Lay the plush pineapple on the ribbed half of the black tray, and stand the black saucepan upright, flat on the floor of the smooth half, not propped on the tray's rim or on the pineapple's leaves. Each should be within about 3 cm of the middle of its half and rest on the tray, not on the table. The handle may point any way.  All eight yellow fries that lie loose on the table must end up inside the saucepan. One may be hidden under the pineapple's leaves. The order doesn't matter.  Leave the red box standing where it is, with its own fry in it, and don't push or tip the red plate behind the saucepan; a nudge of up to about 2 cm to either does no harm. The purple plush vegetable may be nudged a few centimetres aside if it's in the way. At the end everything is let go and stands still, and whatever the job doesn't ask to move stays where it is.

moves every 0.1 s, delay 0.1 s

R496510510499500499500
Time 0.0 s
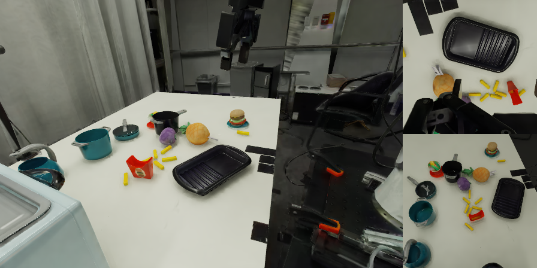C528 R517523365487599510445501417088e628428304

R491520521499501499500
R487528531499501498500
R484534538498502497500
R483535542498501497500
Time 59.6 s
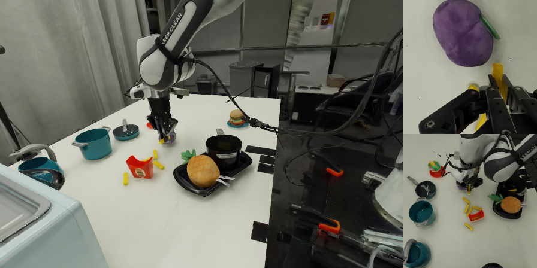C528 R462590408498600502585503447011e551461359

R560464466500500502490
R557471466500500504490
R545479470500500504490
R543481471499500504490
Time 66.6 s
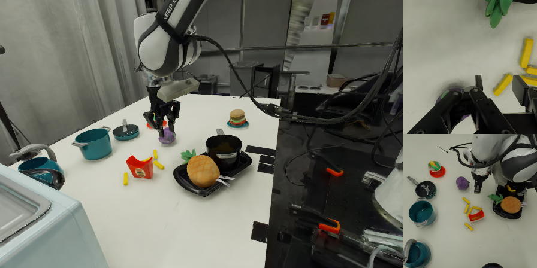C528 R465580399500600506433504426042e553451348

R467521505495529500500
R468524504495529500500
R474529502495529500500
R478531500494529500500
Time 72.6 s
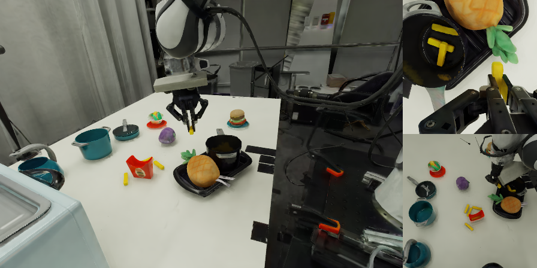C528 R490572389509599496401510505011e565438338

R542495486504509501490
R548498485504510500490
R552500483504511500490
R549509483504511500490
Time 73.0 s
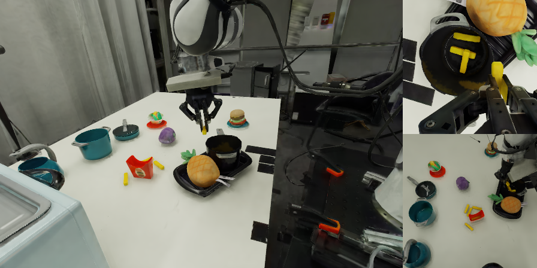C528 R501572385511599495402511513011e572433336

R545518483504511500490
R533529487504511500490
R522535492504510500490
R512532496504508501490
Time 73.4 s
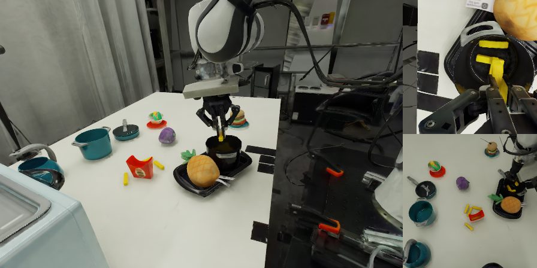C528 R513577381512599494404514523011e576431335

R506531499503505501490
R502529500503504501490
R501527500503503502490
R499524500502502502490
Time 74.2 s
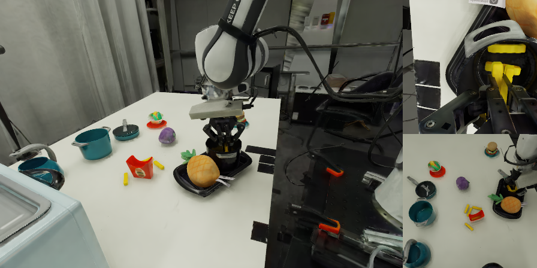C528 R517589380514599495405515528011e569435337

R497513500502501503490
R498514500502501503490
R499512500
R499509501
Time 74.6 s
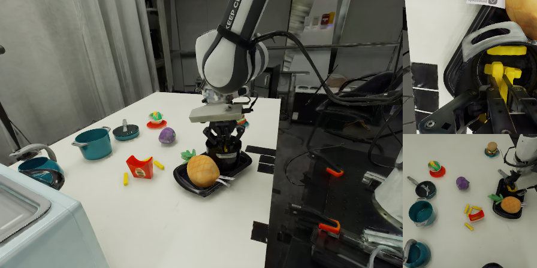C528 R517591380513599495405514529011e567436338

R498506501
R498505501
R498504501501500502514
R498504501501500502510
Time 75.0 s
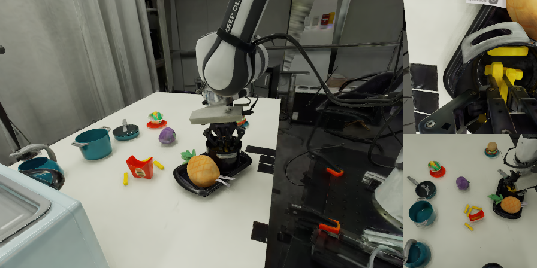C528 R517592380513599495405514529011e566437338

R499504500501500502510
R500503500
R501502499
hold
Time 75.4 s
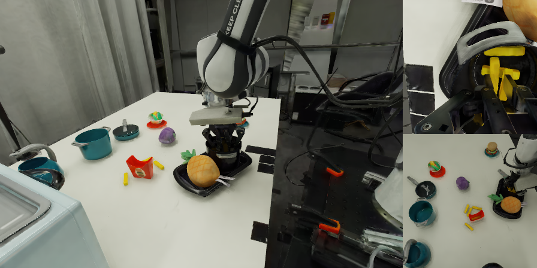C528 R516593381512599496405512530021e566437338

hold
hold
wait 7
R498475501499497500500
R496451501498495501500
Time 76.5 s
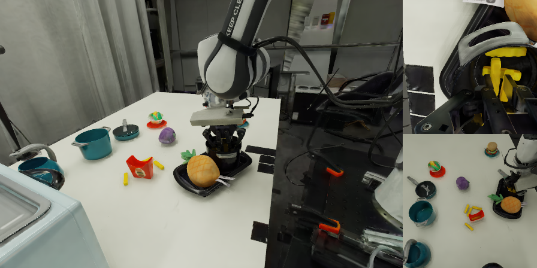C528 R516593380511599496405512529021e567437338

R492434502495488502500
R491424503493482503500
R482437506492479502511
R472454508492479501511
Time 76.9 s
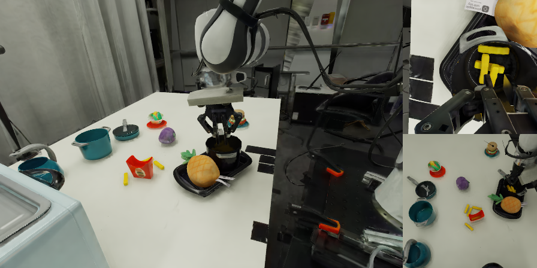C528 R512578380507599493402509518022e575432336

R475476506494484499509
R468493506493485498500
R462504506492484498500
R455511509491483498500
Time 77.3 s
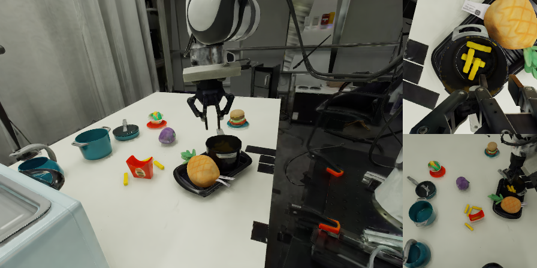C528 R504568381505599489400505499032e578430335

R449515511491482497500
R447519512491481497500
R446521512491481496500
R447523513490481496500
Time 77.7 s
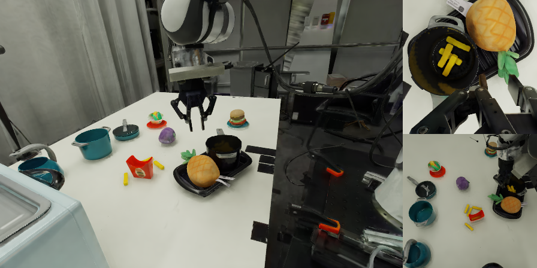C528 R492569382507598483402504480032e569436339

R447524513490481496500
R448525513490481496500
R448526513490481495500
R448527513490481495500
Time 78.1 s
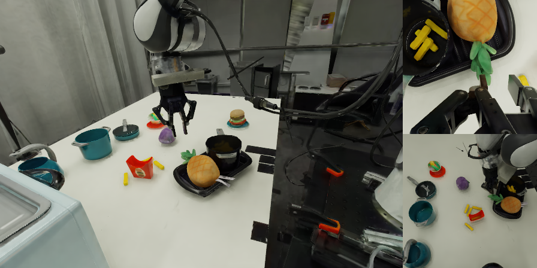C528 R478574384512596477408502461032e557446345

R448528513491481494500
R451533513492481494500
R454537513493481493500
R466544511494482493500
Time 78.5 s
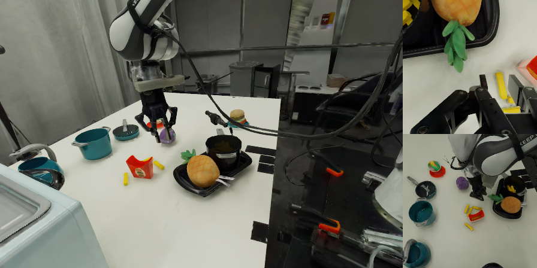C528 R464580385518594470417498444032e546462351

R478546510495484493500
R488543509497486493500
R496536508499490494500
R499528507501494495500
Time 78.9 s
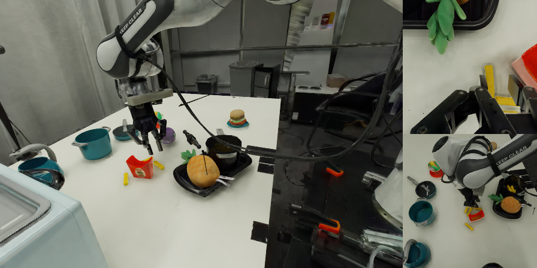C528 R458591384526591466426496433032e538480355

R502522505502497495500
R504516504503498495500
R505514504503498495500
R506514504503498496500
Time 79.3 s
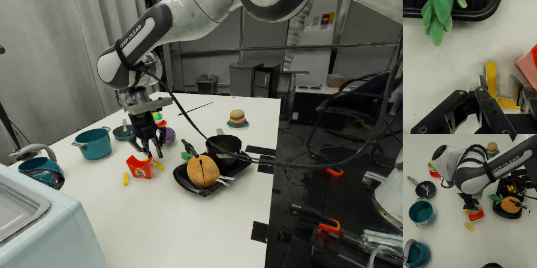C528 R457596384527590466428496431032e536486356

R505515504503498496500
R505515504503498496500
R505514504504499496500
R504513505504499497500
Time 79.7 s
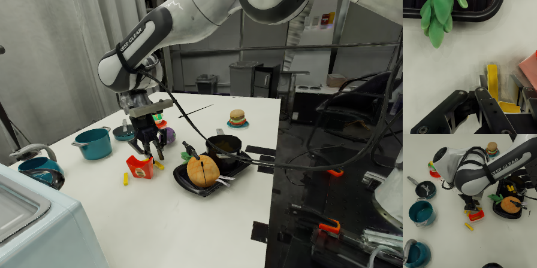C528 R458598383528590465428496431032e536487356

R503511506504499497500
R502510506504499497500
R502510506504499497500
R502510506504499497500
R502509506504499497500
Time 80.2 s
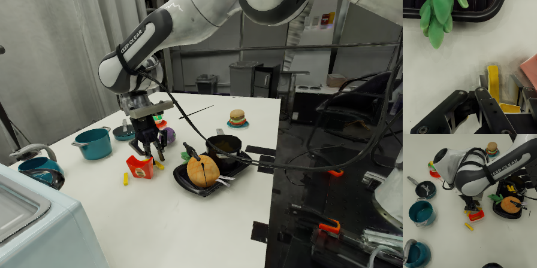C528 R459599383528589466428496431032e536487356

R501508505504499498500
R499506504503500498500
R498503502
R498501501
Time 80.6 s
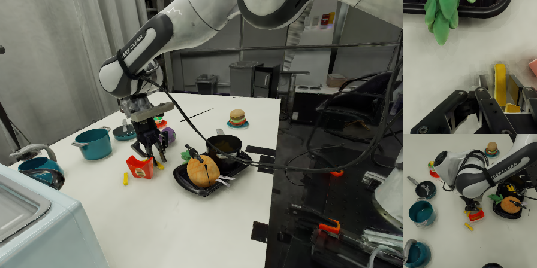C528 R459601385530590468429499429032e536489356

hold
R501498499
R502497499
R503498499
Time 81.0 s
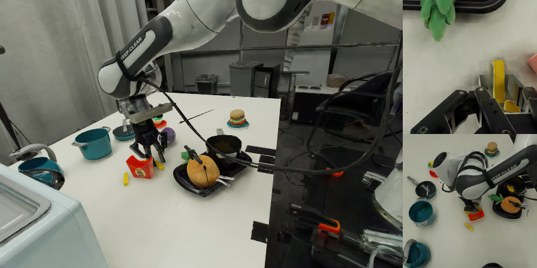C528 R458602385530590469429500430032e535490356

R503498499
R503498499
R503498499
R503498500
R502498500
R501498500
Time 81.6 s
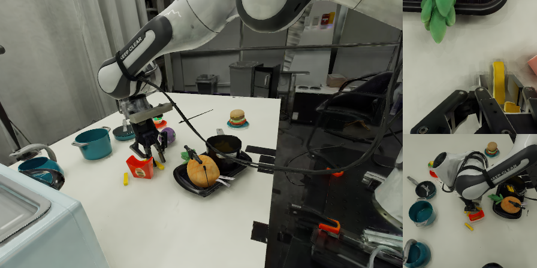C528 R459602385531590469429500430032e535490356

hold
hold
R501498501500500500468
R501498500500500500468
R500498500500500500471
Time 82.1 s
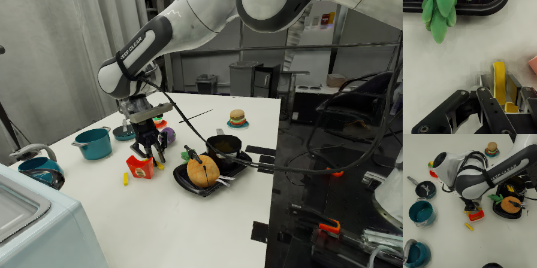C528 R459602385531590469429500430024e535490356

R500498499500500500481
R500498499500500500489
R500499499500500500489
R500481503501500501489
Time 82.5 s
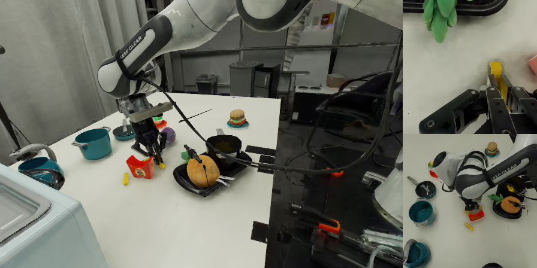C528 R459601385531590469429500430011e535489356

R499463507
R513450507504499502490
R529443504505499502490
R545450498506498502490
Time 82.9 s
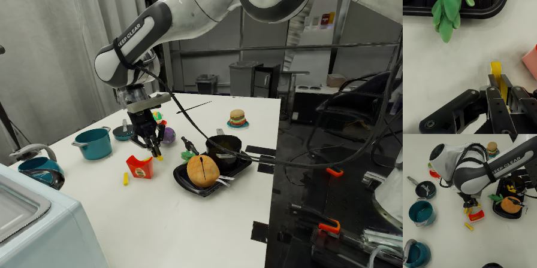C528 R458592387530591471429501430011e537484355

R555459494507498503490
R560470490507498503490
R561477488506497504490
R550485488505497503490
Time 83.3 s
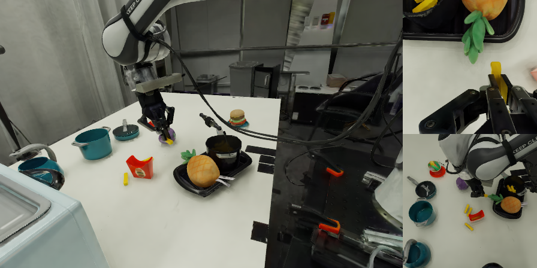C528 R469579388529593476428505430011e544464352

R549487488505497504490
R548488490505497504490
R538492492505497504490
R541491492505496505490
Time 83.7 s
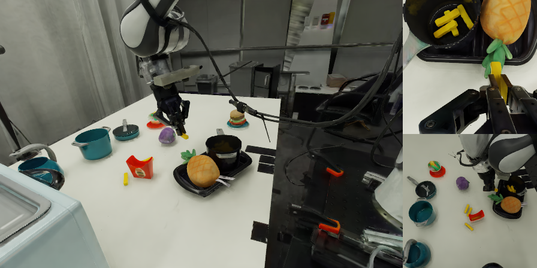C528 R482574386528594480428507431011e553450347

R544492492506496505490
R535494493505496505490
R539496492505496505490
R542497492505496505490
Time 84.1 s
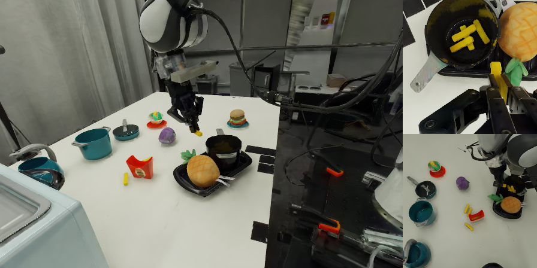C528 R493571386527595484429509430011e561442344

R547501492506496505490
R551504492507496505490
R548513492507497505490
R544521493507497505490
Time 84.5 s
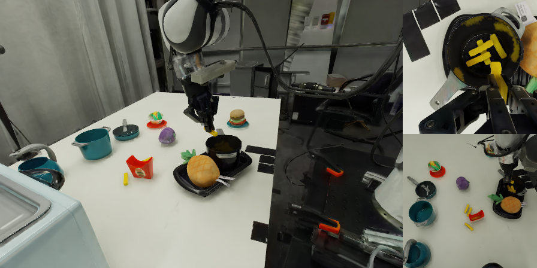C528 R505572385526596489430511430011e569436341

R530518493505497505490
R519523495504498504490
R509524498504498504490
R504525500504498504490
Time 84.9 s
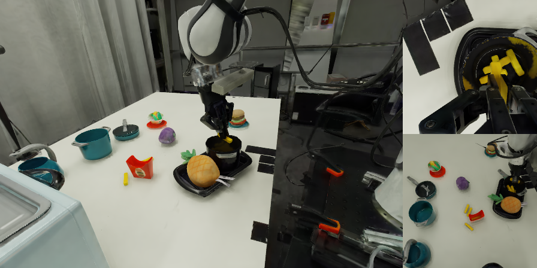C528 R515578383524597492430512429011e573434339

R502523502504498503490
R501523502503499502490
R500521503502499502490
R499520503502499502490
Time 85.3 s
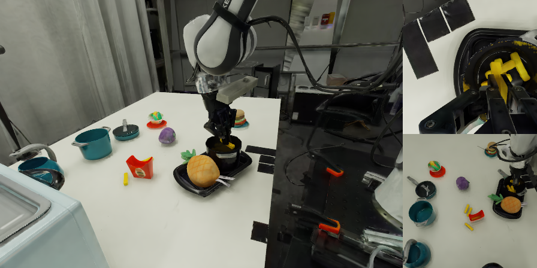C528 R517583383523597494431512429011e571435340

R498518503502499502490
R498517503502499502490
R498517503502499502490
R498517503502499502490
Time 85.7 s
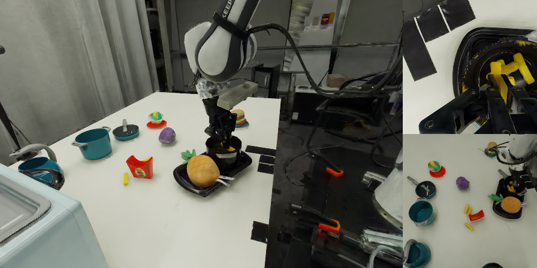C528 R517586383523597494431512429011e569436341

R498514503
R498511502
R497508502502499502490
R497506503502499503490
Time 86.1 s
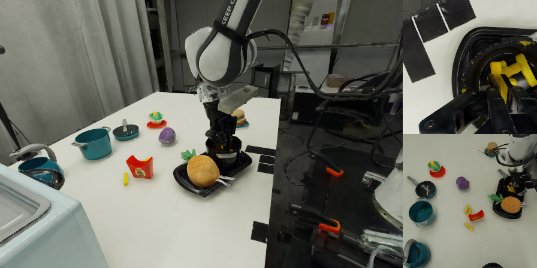C528 R517589383523597494431512429011e568437342

R497506503502499503490
R497505502502499502514
R499505501501499501510
R500504501501500501510
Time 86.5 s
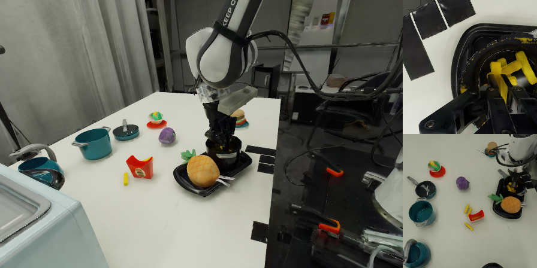C528 R517589384522597495431512429015e567437342

R500502500
hold
hold
R499499499
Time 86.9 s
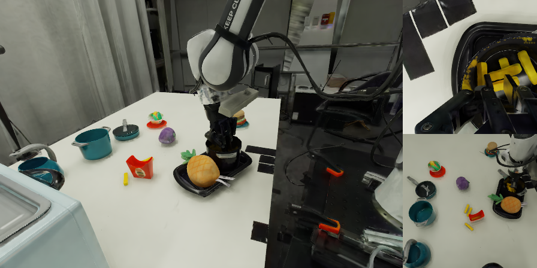C528 R517590384521598496431512429021e567438342

R499499499
R499499499
hold
hold
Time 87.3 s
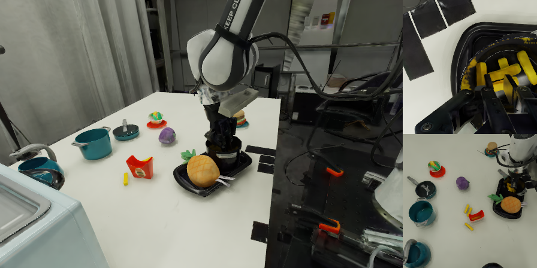C528 R517590384521598496431512429021e567437342

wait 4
R497477499500496500500
R494456498500493501500
R489442498500485502500
R488435496499478502500
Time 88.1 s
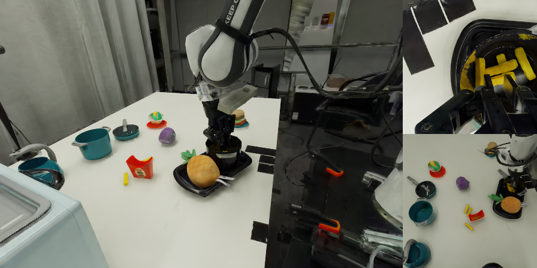C528 R515586384520598498433512427021e570436341

R479447497498474502511
R471461498498473502511
R477479498498480500509
R471493501498480499500
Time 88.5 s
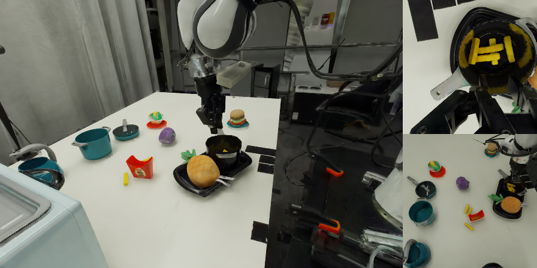C528 R507570384515599503450510414032e577431336

R466501503497478499500
R457506505497475499500
R451511507497473500500
R448515508497473500500
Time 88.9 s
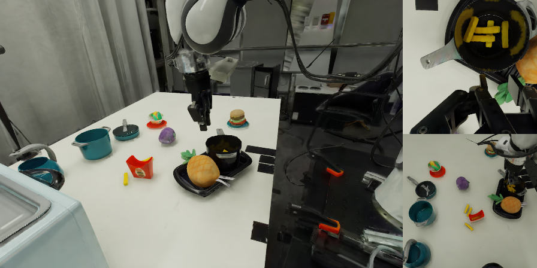C528 R498568384511599505469508405032e575432337

R446518509497473500500
R445520510497473501500
R445522511497472501500
R445523511497472501500
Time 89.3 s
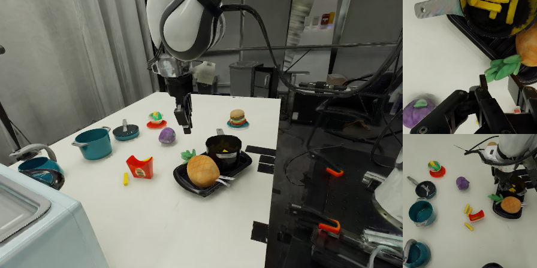C528 R485571385508599506494507400032e567437340

R444524511497472502500
R444525511497472502500
R444525511496472502500
R444526511496472502500
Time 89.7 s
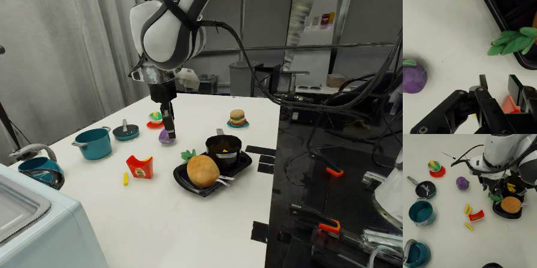C528 R471575387505600506520505402032e559444345

R445526511496473501500
R458522509497480500500
R464522507497482499500
R469521505497483498500
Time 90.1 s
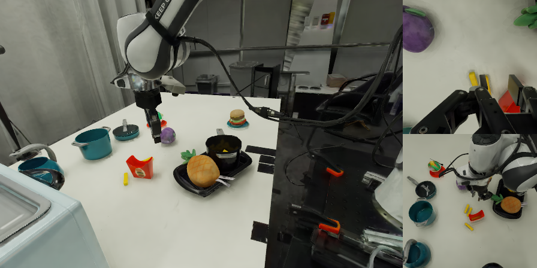C528 R458580389500600504541504409032e552453349

R472520504497483498500
R476518503497486498500
R481519502497488498500
R486519502497490498500
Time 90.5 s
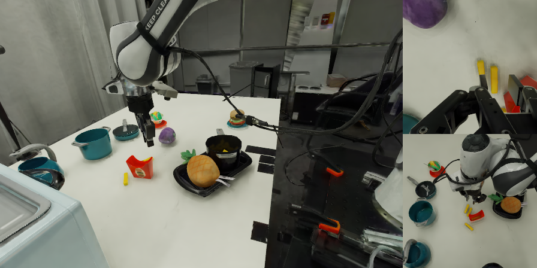C528 R451584390499600503552503415032e548459352

R489518501497491498500
R491517500497492498500
R491516500498492498500
R492516500498492497500
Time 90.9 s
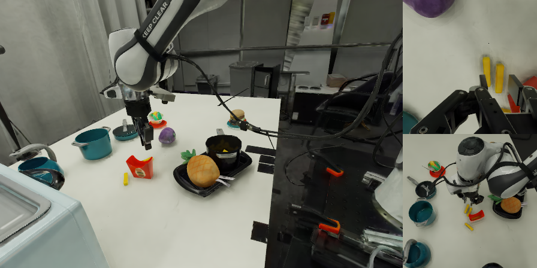C528 R448587391498600502557502418032e546463354

R492516499498492497500
R493513499498494497500
R495511499498495498500
R496508499498496498500
